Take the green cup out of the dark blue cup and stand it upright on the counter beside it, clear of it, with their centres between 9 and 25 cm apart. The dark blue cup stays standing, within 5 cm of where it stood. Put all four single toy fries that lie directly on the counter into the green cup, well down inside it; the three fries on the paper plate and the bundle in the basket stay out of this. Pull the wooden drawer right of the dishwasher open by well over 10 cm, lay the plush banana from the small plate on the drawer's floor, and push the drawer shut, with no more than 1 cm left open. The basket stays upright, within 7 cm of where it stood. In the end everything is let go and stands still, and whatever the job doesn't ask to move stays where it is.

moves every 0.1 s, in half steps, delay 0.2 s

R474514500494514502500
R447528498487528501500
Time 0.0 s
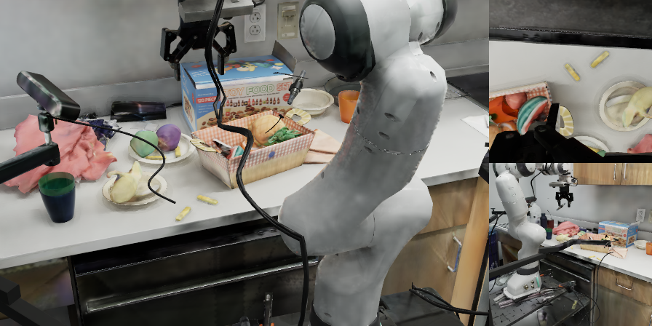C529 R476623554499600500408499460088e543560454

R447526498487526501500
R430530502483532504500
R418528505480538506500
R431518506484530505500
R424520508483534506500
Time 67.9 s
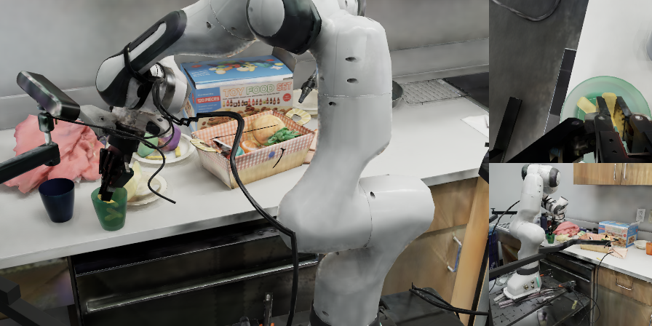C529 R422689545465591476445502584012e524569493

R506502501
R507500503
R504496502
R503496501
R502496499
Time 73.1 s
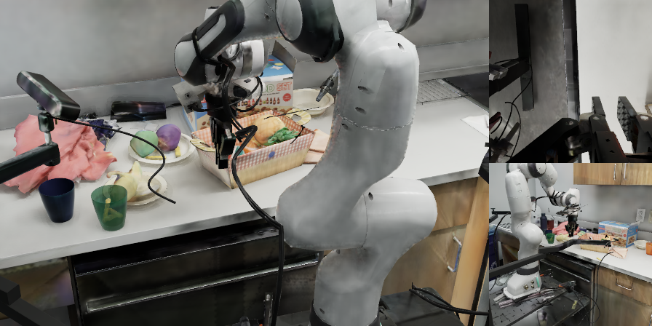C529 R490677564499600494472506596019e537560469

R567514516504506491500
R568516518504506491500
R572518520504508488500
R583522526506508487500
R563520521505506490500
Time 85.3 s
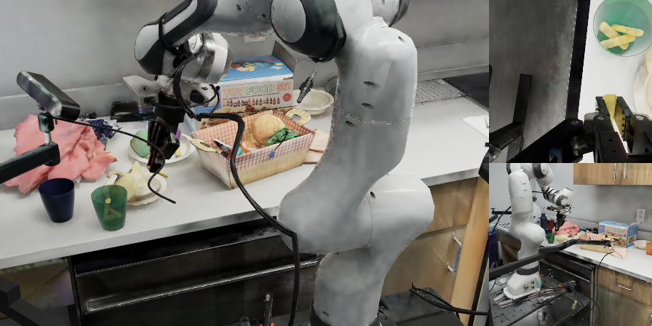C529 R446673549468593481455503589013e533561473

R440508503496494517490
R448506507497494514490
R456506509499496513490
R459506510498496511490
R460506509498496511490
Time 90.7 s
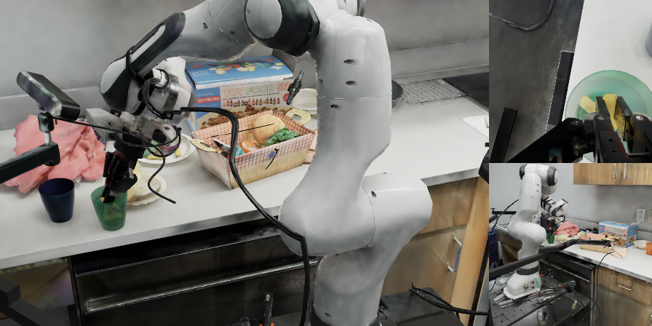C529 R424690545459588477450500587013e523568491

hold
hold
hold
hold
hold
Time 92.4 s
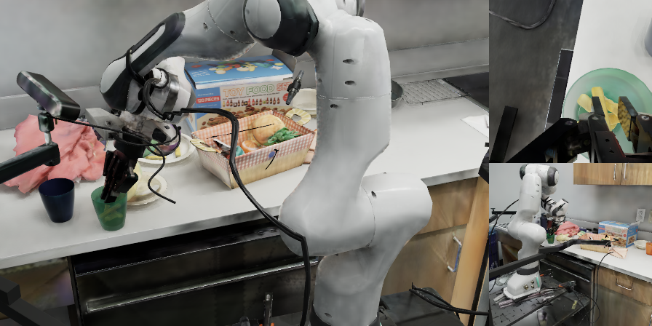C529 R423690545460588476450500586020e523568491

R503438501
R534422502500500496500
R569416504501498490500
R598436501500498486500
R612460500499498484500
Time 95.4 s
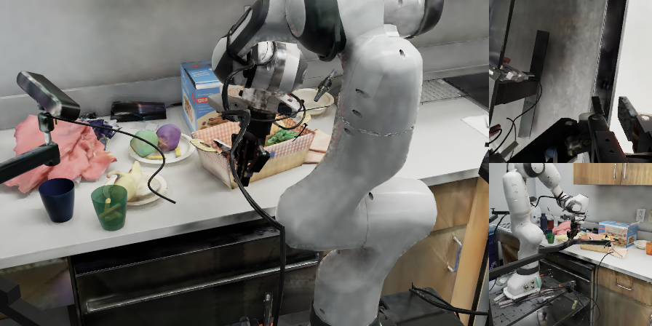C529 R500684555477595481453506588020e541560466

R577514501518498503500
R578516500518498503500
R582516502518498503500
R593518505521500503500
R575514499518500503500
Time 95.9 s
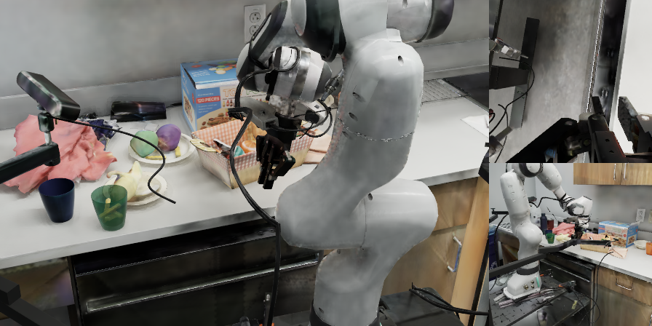C529 R515687558475596489455498589020e543560464

R577516501518500503500
R579516502518498503500
R589518505521500503500
R569514501518500503500
R571516500518500503500
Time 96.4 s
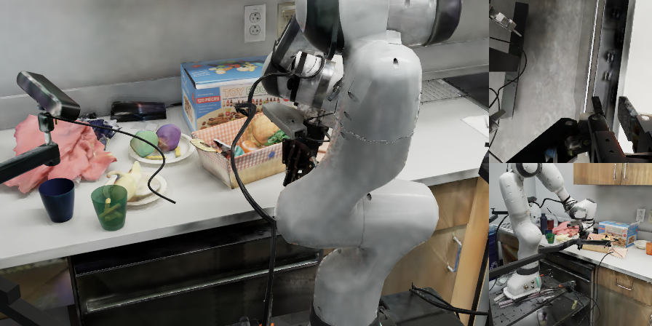C529 R528690560474596496456492590020e545560463

R573516503519500504500
R584518506519500504500
R567516505517500504500
R570520505517500504500
R572526509518500503500
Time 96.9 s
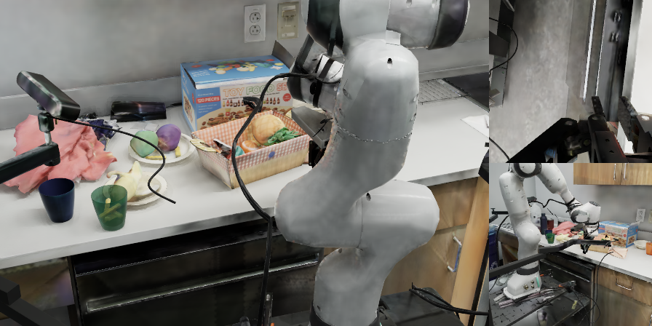C529 R544692562472596504458484589020e547560464

R584532513518502503500
R568528506515500502500
R569532508515500502500
R573534515517500501500
R586540519518502503500
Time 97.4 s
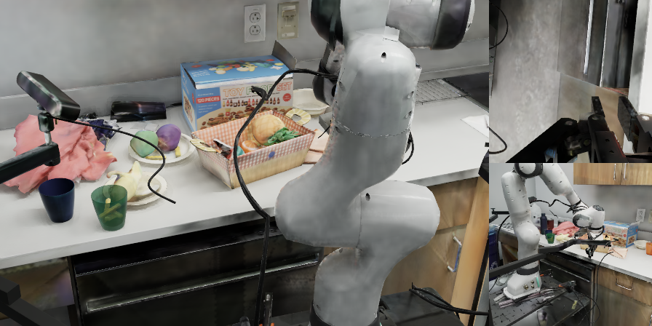C529 R555696563470595511460477589020e549560467

R569534515514502500500
R573540518513502494500
R575546521512504490500
R582554521515506486500
R568546514511504488500
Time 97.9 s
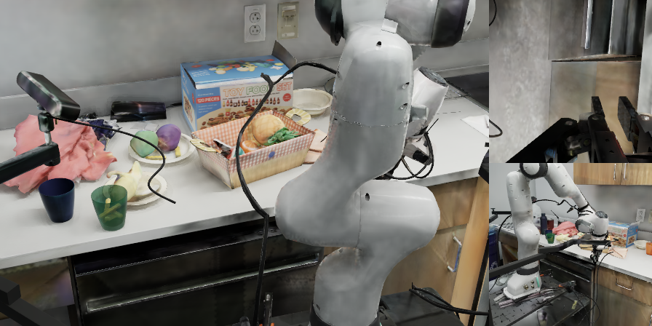C529 R568701566470594519462470588020e551561474

R570552513509506485500
R573558515509508480500
R582566517511510476500
R566556510506506480500
R563562510505506478500
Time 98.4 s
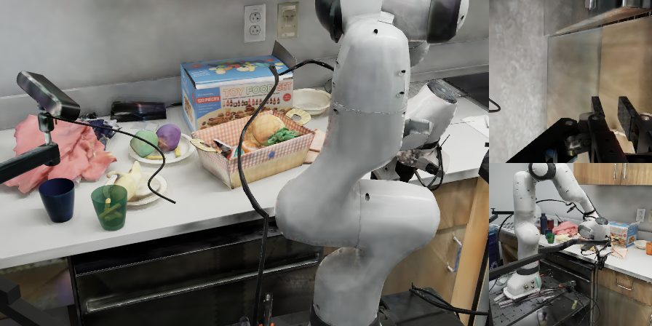C529 R581710569480594526466468588020e552564486

R566566510507506477500
R570572513508508476500
R561564506506506480500
R556560502502506480500
R552552500503504482500
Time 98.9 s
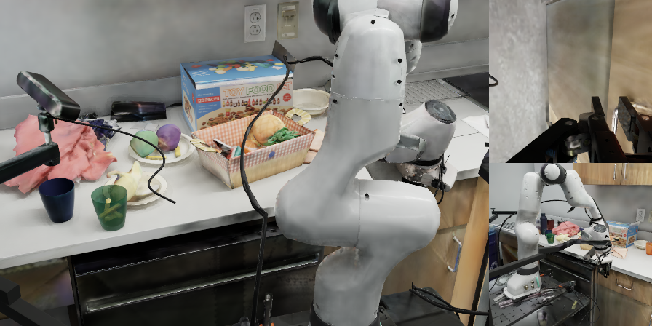C529 R589719572490594531467467589020e553569498

R548544500503504482500
R543540496501504483500
R539534494500504486500
R534528490499504487500
R531524490499502487500
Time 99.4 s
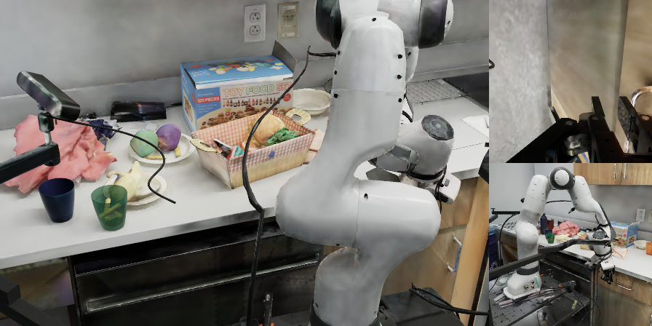C529 R595727574497594534468467589020e555575507

R527522487499502487500
R526522486497502488500
R525522484498502489500
R521518482496502490500
R519514481496502490500
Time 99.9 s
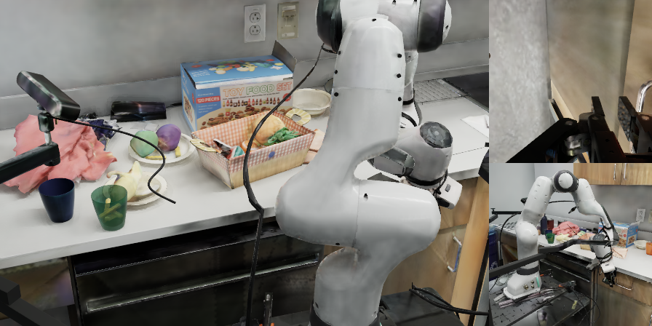C529 R598730576501594535468467589020e556578511

R518508479496502490500
R515506479495500492500
R514504477496500493500
R511504476496500493500
R508504479497500495500
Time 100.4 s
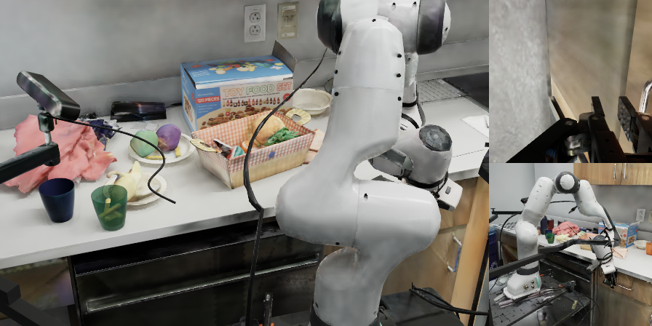C529 R600731576503594535468467589020e557579513

R504504483
R499502491
R497500495
R496498498
R496498498
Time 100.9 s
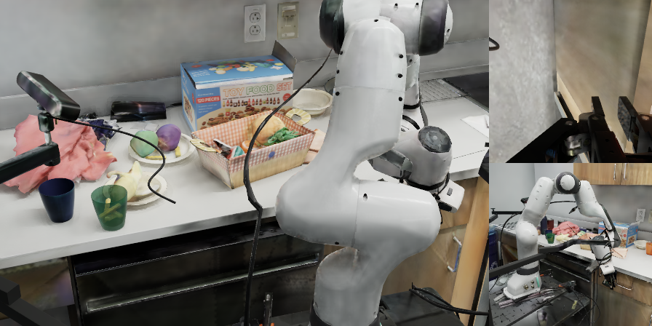C529 R601732574505594534467469589020e558579513

R498498497
R498498497
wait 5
R500496500
R501500509506500501540
R502504515511500502540
R505506523514500503540
R510508534518500505540
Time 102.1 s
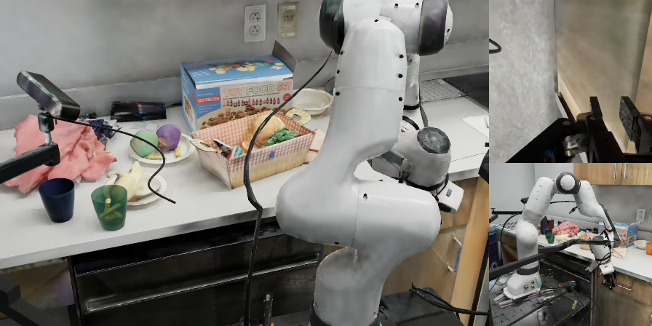C529 R600732573504594535468468589033e558579513

R515510538519500504540
R516516540519500504536
R515520538517500504527
R515524538517500504518
R513530539514500503509
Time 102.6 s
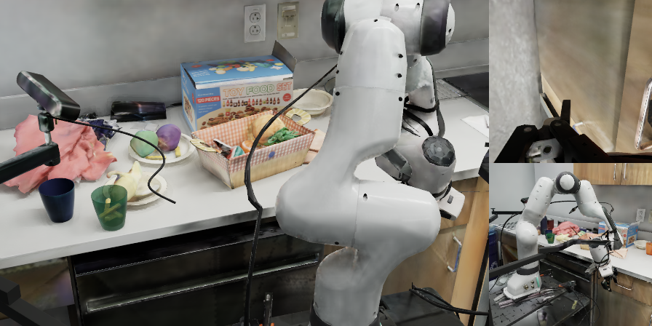C529 R600732577501589546470457585084e559580513

R514536541514500503500
R512542542511500502500
R511548543511498502500
R509552540508498502500
R509554537506500501500
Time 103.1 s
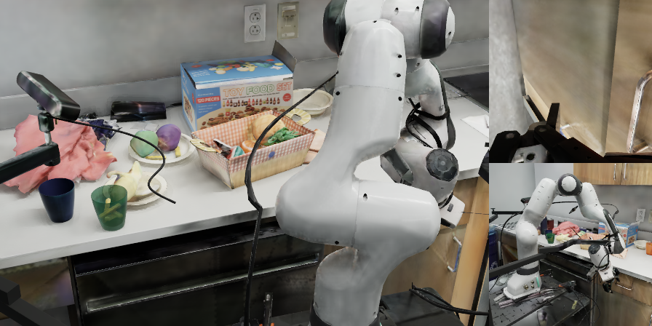C529 R600736582499585553471449581088e560584517

R511556529
R512554526
R510550522
R509544518
R513534509498498497500
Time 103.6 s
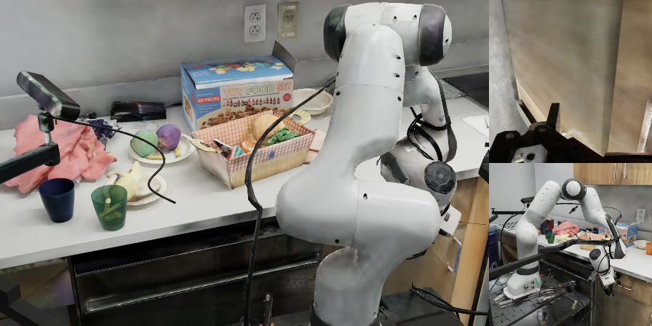C529 R600743585499584554472448580088e561588521

R513526499494498494500
R517518486490500492500
R522514474485500491500
R529514453481502489500
R534512431477502486500
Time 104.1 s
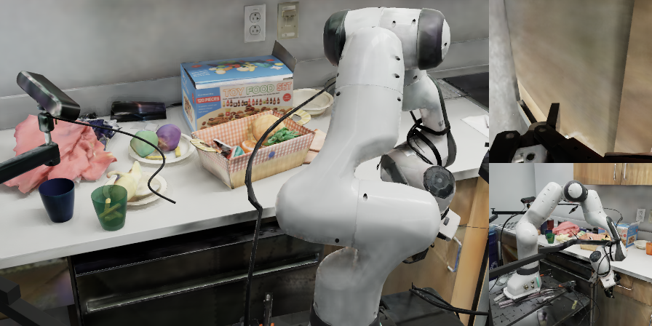C529 R600744585500585553471449581088e561590522

R540510413474502486500
R543508399474504486500
R543508399475504487500
R540508403476502489500
R534506416479502490500
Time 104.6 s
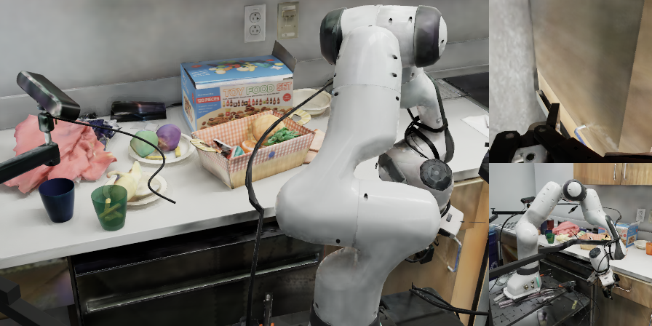C529 R604744576506589544469459586088e559589522

R528504432483500492500e487498501
R519484452487500494500
R511464469490498495500
R493446474492498498500
R475432476494498502500
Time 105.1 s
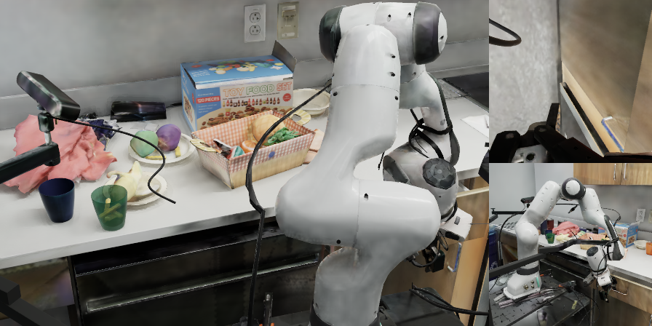C529 R608743567511592537468468589088e558586519

R447432469492498505500
R425438465491498508500
R429450470494498509500
R423446468492498510500
R422436467489498512500
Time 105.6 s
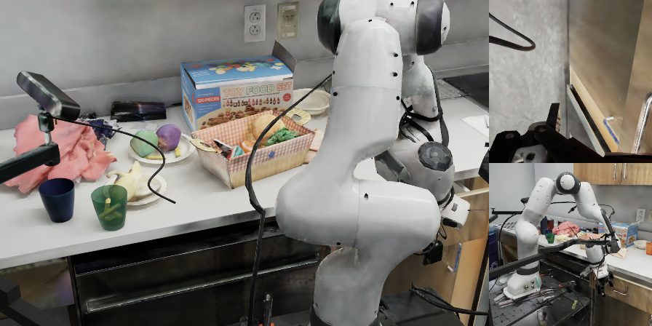C529 R601734562509594533467472590088e556578511

R427430471489498512500
R440432481492498510500
R439422479492500510500
R435418494489500512500
R424416508485500514500e481446370
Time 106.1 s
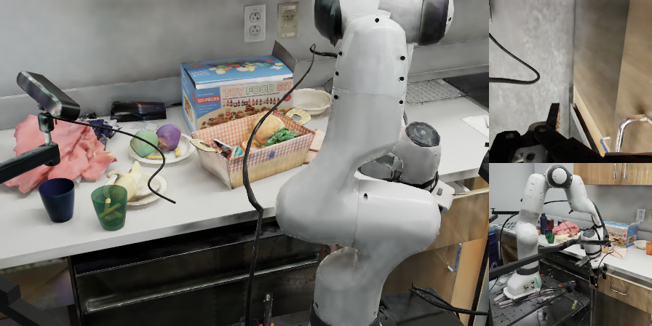C529 R589725558503597526465476591088e553570499

R424432522485502514500e485460398
R426448526485502514500e489472424
R438462525486504511500e492482450
R454476520489504509500
R471490514493504507500
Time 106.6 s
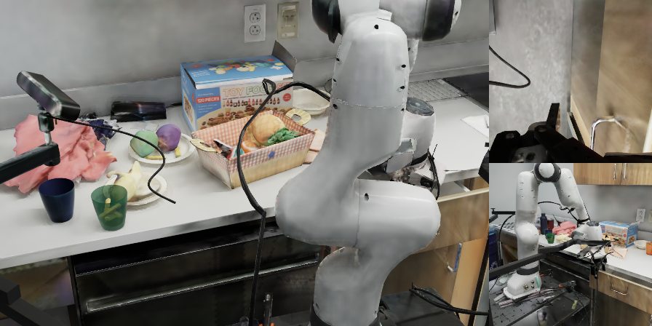C529 R582714563498598521464480591088e551564488

R481498512492504505500
R486500516492504505500
R488498522493504504500
R489498524493502504500
R493500519492502503500
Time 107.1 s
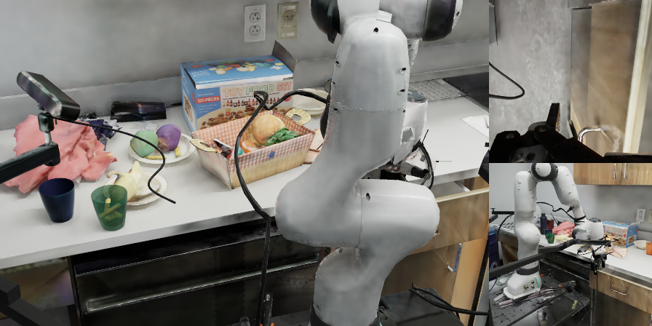C529 R578713565495598519465481592088e551563485

R494502513494502502500
R496504509494502502500
R497506507494502502500
R497506507494502502500
R497506507494502502500
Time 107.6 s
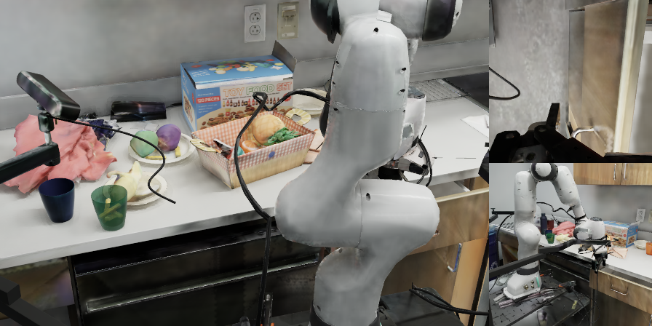C529 R577712567495598519465481592088e551563485

R500506507
R502506506
R502508503
R501506502
hold
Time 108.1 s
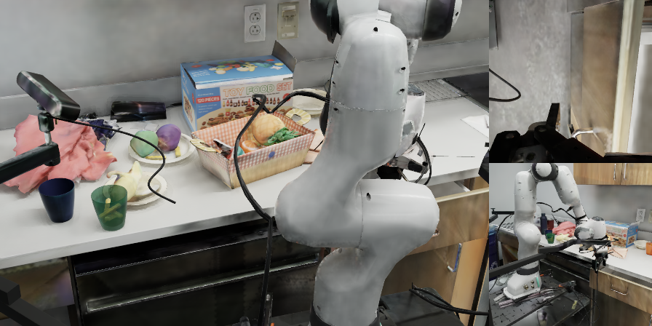C529 R577712567494598516466483592088e551564485

hold
hold
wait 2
R501516502506500501500
R500536504510500505500
R502554506512500504500
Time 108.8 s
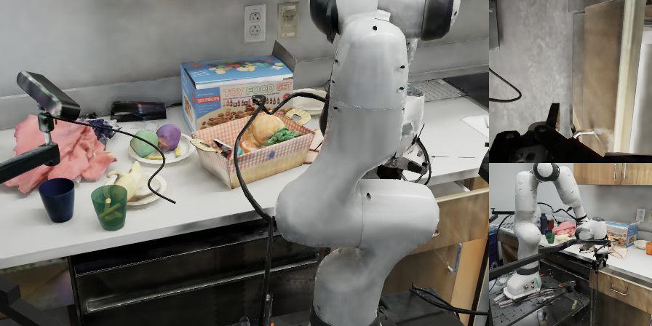C529 R576713568493598517467482593088e550565489

R507566507512498500500
R513566506508498497500
R515560505504498495500
R519544500
R520530494
